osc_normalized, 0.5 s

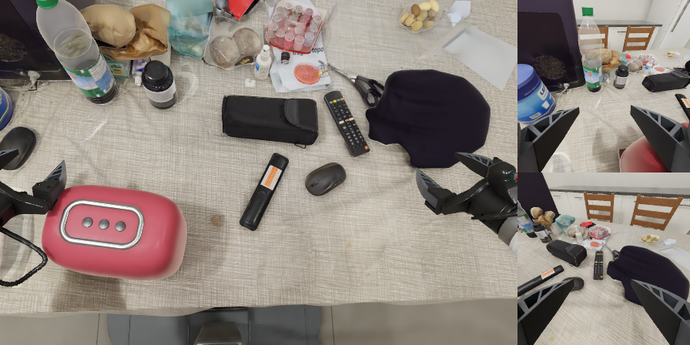R 354 -406 207, 75 32 -57, 38 -92 -3, 89. L 363 302 211, 79 -24 -57, -27 -96 3, 90. Camera 154 0 847, 29 -10 -95, -3 -99 10

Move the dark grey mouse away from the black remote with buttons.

[0.073, 0.224, -0.179, -0.168, 0.051, 0.415, -0.88, 0.000, 0.000, 0.000, 0.000, 0.000, 0.000, -1.00]
